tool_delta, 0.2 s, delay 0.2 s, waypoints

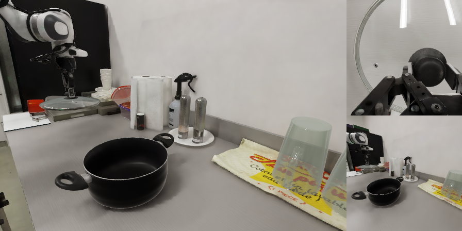R -462 184 832, 0 100 -3, -63 2 77, 46. Camera 387, 1 31 95, 100 -4 0

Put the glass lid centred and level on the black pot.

R504431489497498497459
